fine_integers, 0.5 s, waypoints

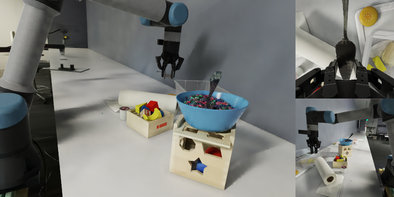R 633 162 172, -1 4 -100, 97 -23 -2, 34. Camera 126 -626 350, 43 85 -31, 90 -44 5
63271,16180,17152,-24340,-19280,-228,3365

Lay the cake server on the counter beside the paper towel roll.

62814,28646,1683,-24240,-19215,-833,1270
